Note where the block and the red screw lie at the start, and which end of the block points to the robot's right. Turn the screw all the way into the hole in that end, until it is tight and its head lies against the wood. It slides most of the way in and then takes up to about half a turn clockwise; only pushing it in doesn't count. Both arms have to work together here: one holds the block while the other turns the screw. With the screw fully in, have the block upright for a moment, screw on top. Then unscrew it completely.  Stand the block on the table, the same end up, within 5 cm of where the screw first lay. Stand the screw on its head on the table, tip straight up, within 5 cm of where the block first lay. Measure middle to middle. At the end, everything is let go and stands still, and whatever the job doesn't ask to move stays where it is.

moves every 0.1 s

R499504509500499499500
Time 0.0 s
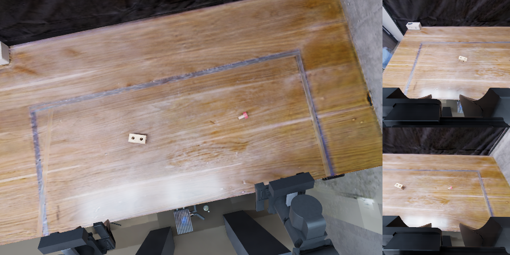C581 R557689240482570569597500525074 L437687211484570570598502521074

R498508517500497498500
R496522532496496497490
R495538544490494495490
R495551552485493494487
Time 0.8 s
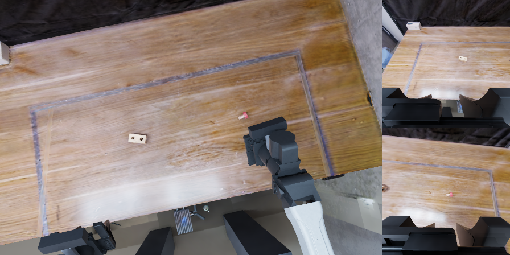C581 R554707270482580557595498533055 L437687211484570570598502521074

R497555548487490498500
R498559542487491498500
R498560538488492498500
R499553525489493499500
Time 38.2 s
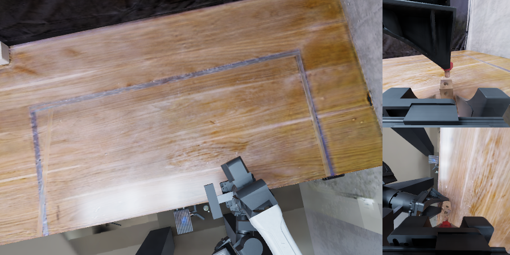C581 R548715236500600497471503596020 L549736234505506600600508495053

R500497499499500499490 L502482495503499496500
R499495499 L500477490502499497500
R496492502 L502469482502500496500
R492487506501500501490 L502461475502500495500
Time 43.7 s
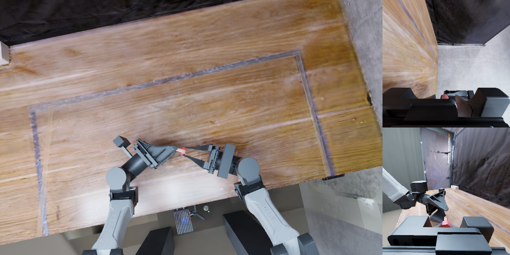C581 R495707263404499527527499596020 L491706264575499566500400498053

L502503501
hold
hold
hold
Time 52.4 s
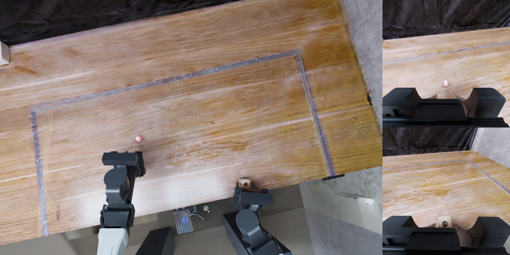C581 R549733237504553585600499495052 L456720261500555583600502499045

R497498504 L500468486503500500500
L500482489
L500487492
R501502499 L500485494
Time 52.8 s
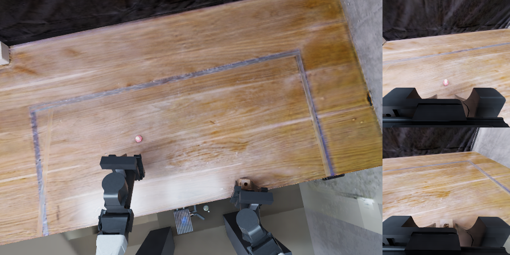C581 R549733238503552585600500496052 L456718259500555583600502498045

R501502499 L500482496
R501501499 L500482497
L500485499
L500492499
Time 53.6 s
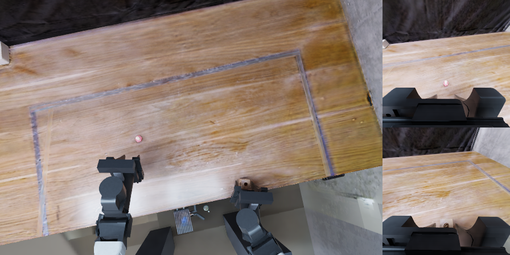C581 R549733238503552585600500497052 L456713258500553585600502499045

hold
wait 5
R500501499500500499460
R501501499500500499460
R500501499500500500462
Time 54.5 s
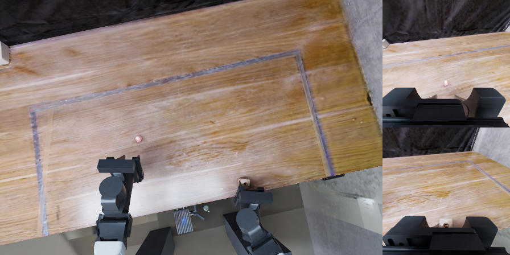C581 R549733238503552585600500497027 L456713258500553584600502499045

R500501499500500500474
R500501499500500500474
R500501499500500499474
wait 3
R501501499
R502501499
R502501499
R502501499
R502501499
R502501499
R502501499
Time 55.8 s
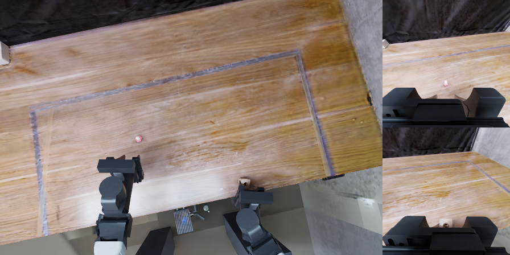C581 R549733238503552585600500496027 L456713258500554584600502499045

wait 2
R500500498498499499490
R500499497497497499490
R497489508498494499490
R493480520499491500490
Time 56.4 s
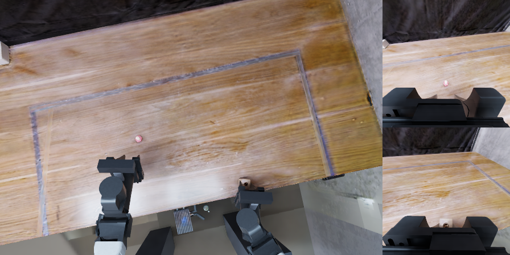C581 R549733238503553585600498498027 L456713258500554584600502499045

R492475542500489501490
R491472561501488503490
R492482572500487503490
R493491573498486502490
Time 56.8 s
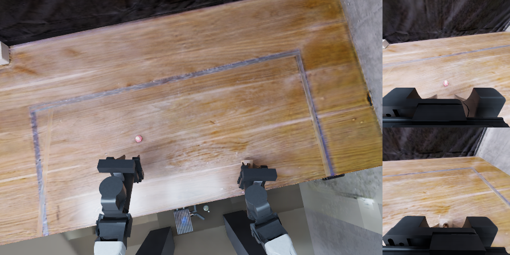C581 R551727257499553585600498502027 L456713258500554584600502499045

R493495573498485502490
R493495575498485502490
R493494572500486503490
R494495568501488503490
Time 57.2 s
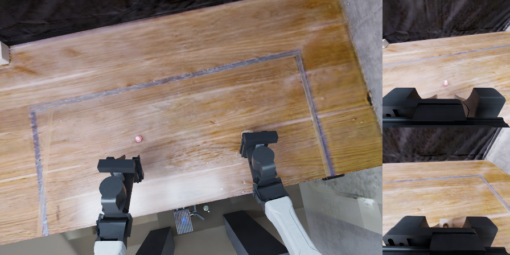C581 R552727282492553585599499510027 L456714258500554584600502499045

R495501555500490502490
R495506545500491502490
R495509530500493502490
R496510521499495502490
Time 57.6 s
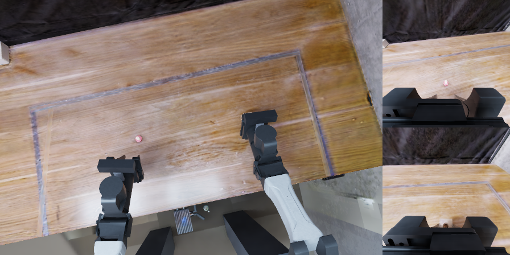C581 R552729295488552585599499515027 L456714258500554584600502499045

R496509512499496502490
R496505510500496502490
R497502507501497502490
R497501507501497503490
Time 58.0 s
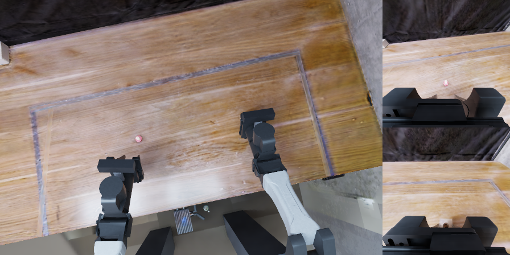C581 R552733296487554583599499516027 L456714258500554584600502499045

R497500507501497503490
R497500507501497503490
R497500507501498502490
R497500507501498502490
R497499507501498502490
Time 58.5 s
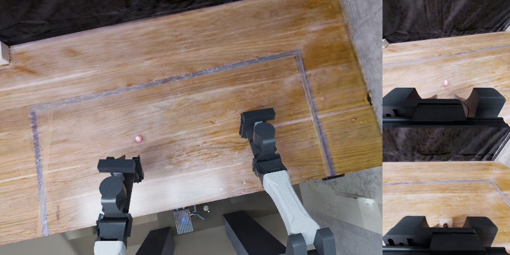C581 R551733296486553583599499517026 L456714258500554584600502499045

R497499507501498502490
R498499504
R498500503
R499499502
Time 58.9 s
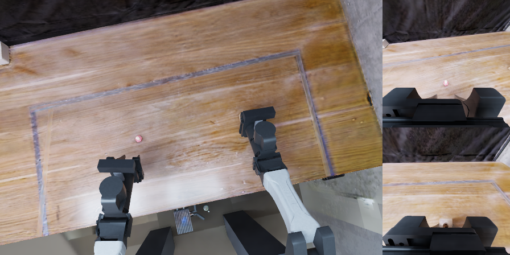C581 R551733297485553583598500518026 L456714258500554584600502499045

R499500502
hold
hold
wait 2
R501500500500500500524
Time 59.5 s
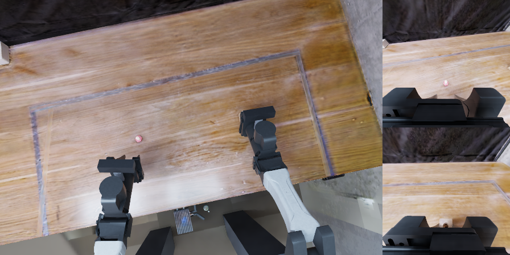C581 R551733298484553584598501519026 L456714258500554584600502499045

R501500499500500500524
R501500499500500500527
R501498500500500500508
R501497497
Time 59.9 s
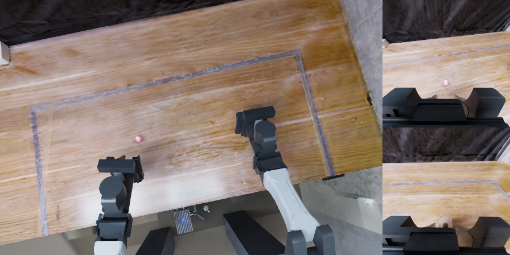C581 R551733298484553583598501519054 L456714258500554584600502499045

R502496495
R503491487
R505486479499500500500
R507476468498500500500
R507460463499500500500
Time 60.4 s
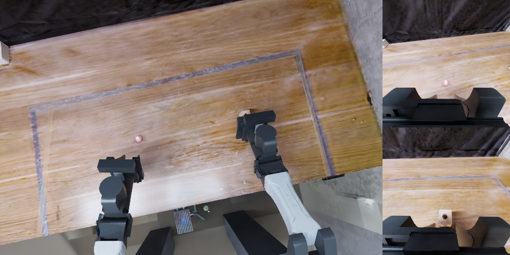C581 R552734292484556581598501519054 L456714258500554584600502499045

R507445462
R507441461502500500500
R506453465502500500500
R506469469500500500500
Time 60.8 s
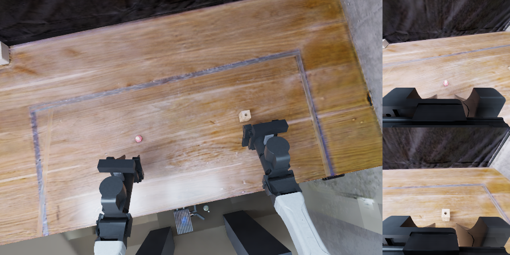C581 R553716285483550585598501519054 L456714258500554584600502499045

R504488476
R504500480495500499500
R503503483495501499500
R503502484496501499500
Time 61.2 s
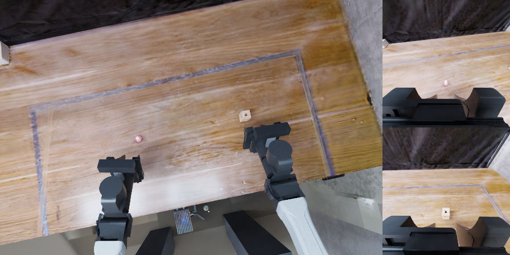C581 R554714283483550585598501519054 L456714258500554584600502499045

R503500485497501499500
R503500486
R503498489
R502495494
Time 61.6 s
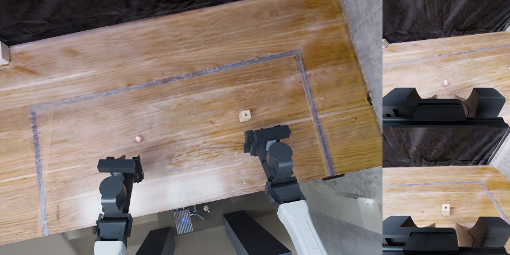C581 R554716280483553583598501519054 L456714258500554584600502499045

R501495498
R500498499
hold
R500502499
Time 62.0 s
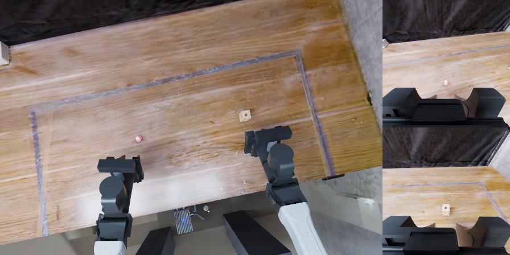C581 R554714280483553583598501519054 L456714258500554584600502499045

hold
hold
hold
hold
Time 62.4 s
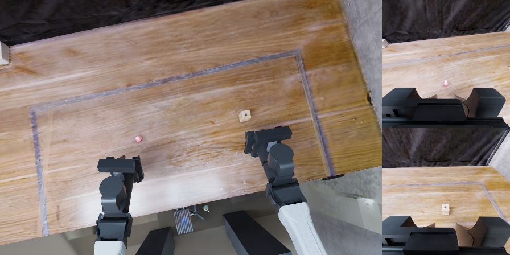C581 R555714280484553583598501519054 L456714258500554584600502499045

hold
hold
hold
hold
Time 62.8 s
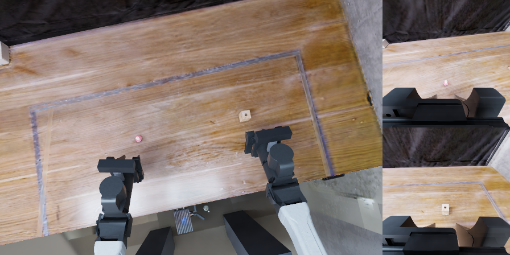C581 R555714280484553583598501518054 L456714258500554584600502499045

hold
hold
hold
hold
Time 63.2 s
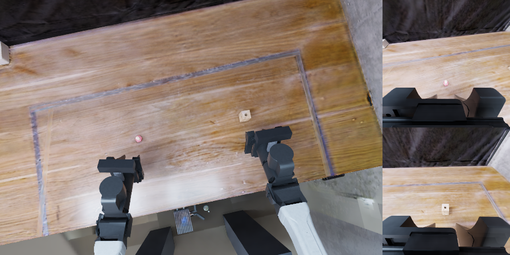C581 R555714280484553583598501518054 L456714258500554584600502499045

hold
hold
hold
hold
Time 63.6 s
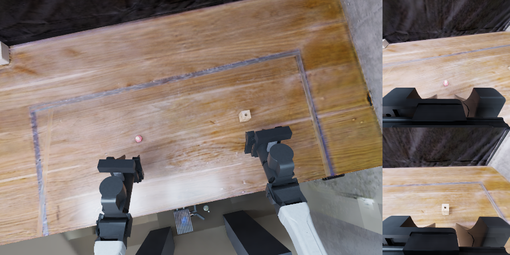C581 R555714280484553583598501518054 L456714258500554584600502499045

done
